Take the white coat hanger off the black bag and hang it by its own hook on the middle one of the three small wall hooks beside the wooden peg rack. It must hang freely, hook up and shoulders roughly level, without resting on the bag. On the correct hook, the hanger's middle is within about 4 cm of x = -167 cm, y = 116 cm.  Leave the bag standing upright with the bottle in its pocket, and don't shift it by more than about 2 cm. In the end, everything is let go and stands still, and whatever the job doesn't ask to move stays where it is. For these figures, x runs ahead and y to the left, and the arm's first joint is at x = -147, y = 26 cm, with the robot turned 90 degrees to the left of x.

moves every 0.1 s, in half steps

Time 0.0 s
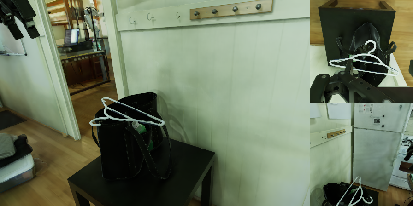C523 R415508381513597520416500554088e378435251

R504510524501514508460
R508518546504528516460
R513528567504540522460
R521534582501546525461
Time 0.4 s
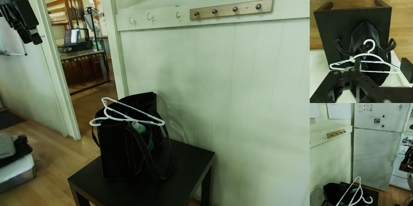C523 R416510384511597521422495562067e378433254

R523538589499548526470
R525540593499550526479
R525542593499550526488
R525544593499552526500
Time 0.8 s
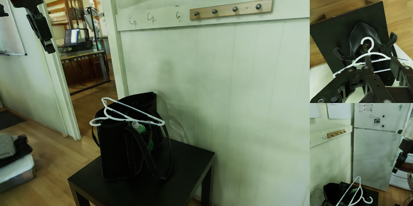C523 R420516394505598520439487578036e382425270

R526548591496552525500
R528550590496552525500
R528554590495554523500
R530556589495554521500
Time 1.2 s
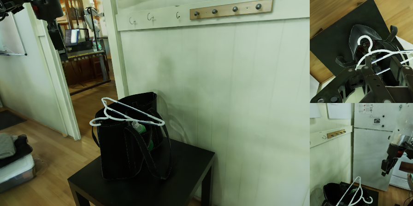C523 R424524405500598518462483591036e388421286

R531562587495554521500
R533564586494554519500
R525546565497538514500
R529548562495538510500
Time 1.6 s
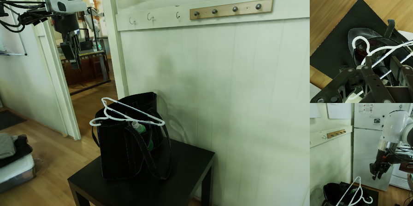C523 R428534416494599516490483598036e398420303

R534552560493540509500
R528540549494534506500
R531550552494536506500
R535558557494540506500
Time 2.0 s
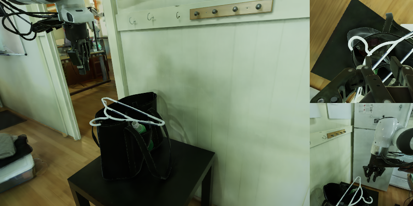C523 R432541422493599514508486599036e406422312

R530548549495534504500
R533556550493536505500
R535564551493540505500
R533552545493534505500
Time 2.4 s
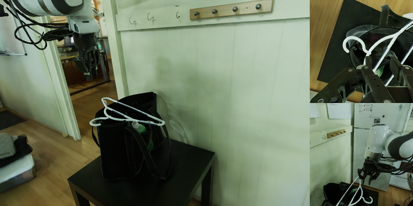C523 R435549428493599512526490596036e414425321

R538562546493536505500
R541568549492540503500
R536560542494534500500
R533566544494534500500
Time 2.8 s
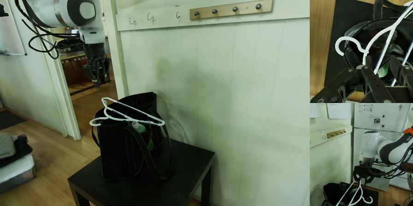C523 R440557432493599510540493591036e420429328

R530566542494534500500
R531564540494534500500
R524546532496524499500
R523540528497522497500
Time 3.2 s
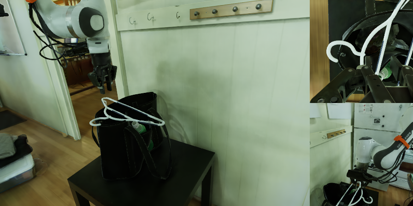C523 R444567437494599508555497584036e425435336

R521532524497520497500
R520530520496518495500
R517528519497516497500
R517524517497514497500
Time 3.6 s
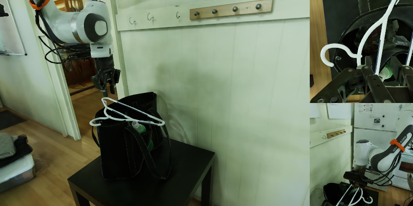C523 R445571439495600507561498579036e427438339

R516522515497512497500
R516520515499512496500
R515520514499510496500
R515520512499510496500
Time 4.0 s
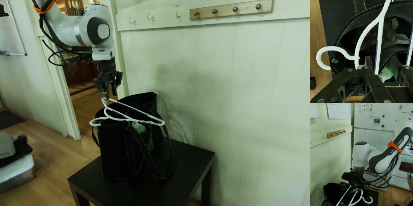C523 R447574440495600507565498576036e427440342

R512516510499508496500
R510510509499506496500
R509504507
R506502506
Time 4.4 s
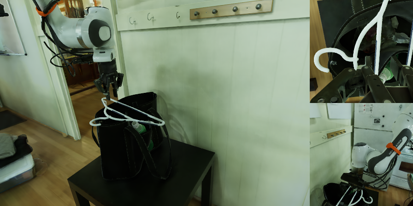C523 R447575441495600506567498575036e428441343

R508500504
R508502504
R505502502
R503502503
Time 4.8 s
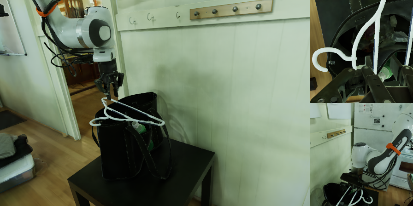C523 R448575441497600506567498574036e427441343

hold
hold
hold
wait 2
R501530502499500498500
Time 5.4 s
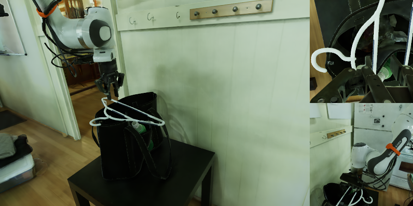C523 R448575441497600506567497574036e427442344

R499558504498500494500
R498566507
R497582510
R498590513
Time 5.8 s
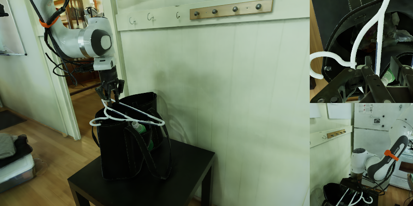C523 R448585441499600505567497574036e428446348

R502574512
R504560511
R504544511
R501524510
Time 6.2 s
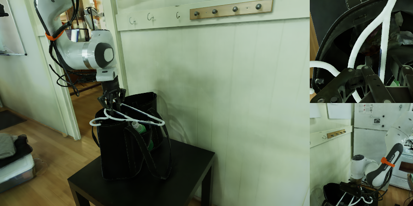C523 R448594442499600504567497574036e429452352

R501514510
R501506508
R500502506
R501502504502500499491
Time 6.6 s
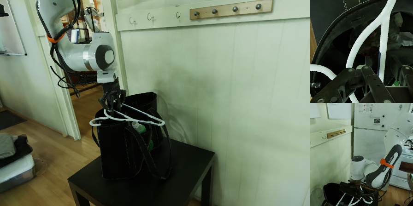C523 R448596442499600505567497574036e430453354

R501502502502500499491
R500502500502500499466
R500502500500500500472
R499502498500500500475
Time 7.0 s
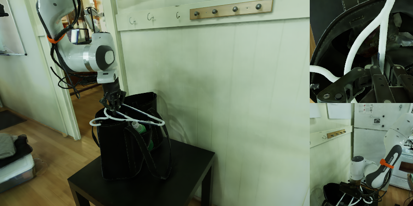C523 R448596443499600505567496574013e430453354

R499500498500500500484
R499500498500500500490
R499500498500500500490
R499500498500500500490
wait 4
R499486498
R499472498
R499440498
R499410498
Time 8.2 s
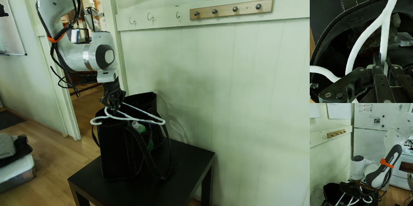C523 R449594444500600506567495574010e429452353

R496382495
R492364488
R487394481
R485428476496500506490
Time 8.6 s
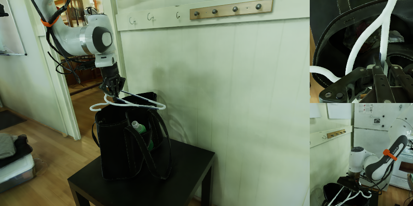C523 R450579446502600507567493574010e427446348

R484464474496500506490
R484486474496500508490
R486492478496500508490
R488490483496500508490
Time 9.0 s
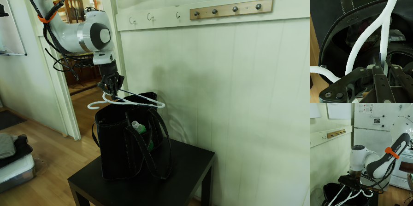C523 R449578444502600506568494573010e426444347

R491486486498498505490
R495484491
R498488494
R499494496
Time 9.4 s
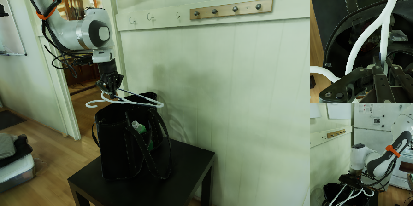C523 R448576443500600505567496574010e426443345

hold
hold
R501504502
R501504504
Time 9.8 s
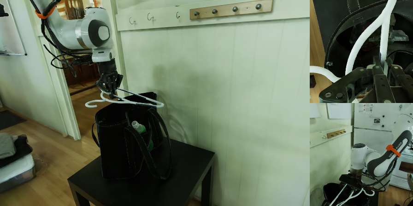C523 R448576442500600505567496574010e425442345

R501502504
R501502504
R501502504
R501502504
R501502504
R504478505493490492490
R506452506488478483490
R507428508482468474490
R510412509480462467490
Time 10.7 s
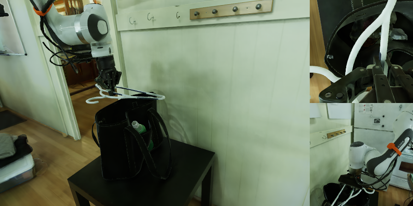C523 R448572442503600501561497579010e424442345

R511408507476460464490
R515410505476458464490
R517418507476458464490
R522422507478458463490
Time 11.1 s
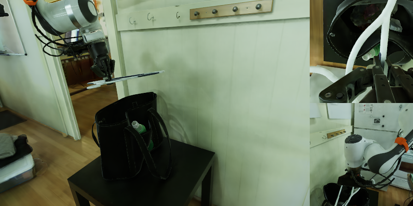C523 R447558443521597491540499591010e418438344

R524428506478460463490
R522430509478460463490
R523430511478458463490
R522432513478458463490
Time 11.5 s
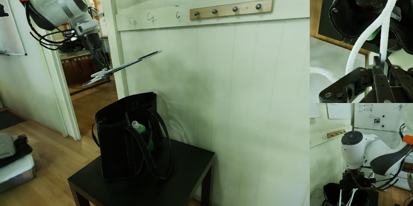C523 R449549444537592487521505598010e414437343

R522434515478458463490
R522436515478458463490
R523438517478458463490
R524438519478458463490
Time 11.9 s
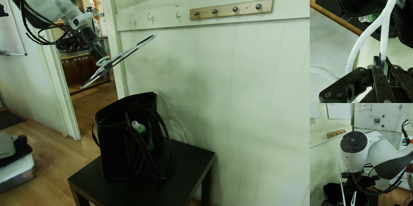C523 R450541445554583487502514599010e411437344

R524442521478458463490
R523442524478458463490
R524446525478458463490
R525448527480458462490
